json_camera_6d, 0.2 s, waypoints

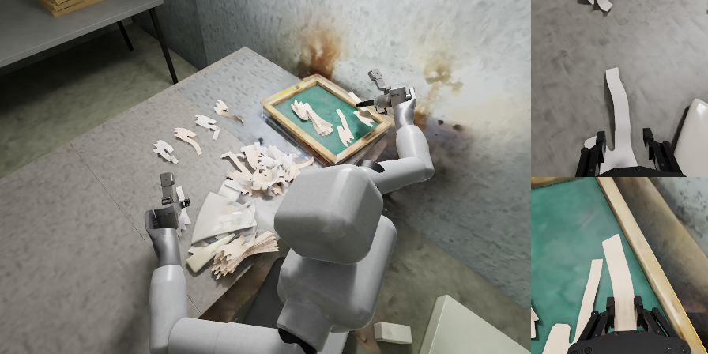R 462 -355 1285, -24 -17 96, 94 -31 18, 22. L -347 102 1065, -16 -11 98, 97 -20 13, 46. Camera 1023, 0 -55 -84
{"right": {"position": [0.462, -0.355, 1.285], "rotation": [-0.261, -0.936, -0.235, 0.935, -0.305, 0.178], "gripper": 0.022}, "left": {"position": [-0.347, 0.102, 1.065], "rotation": [-0.182, -0.973, -0.139, 0.970, -0.201, 0.134], "gripper": 0.046}}

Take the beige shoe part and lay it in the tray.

{"right": {"position": [0.474, -0.364, 1.290], "rotation": [-0.219, -0.948, -0.231, 0.952, -0.259, 0.162], "gripper": 0.000}, "left": {"position": [-0.348, 0.103, 1.065], "rotation": [-0.180, -0.974, -0.136, 0.970, -0.199, 0.137], "gripper": 0.046}}
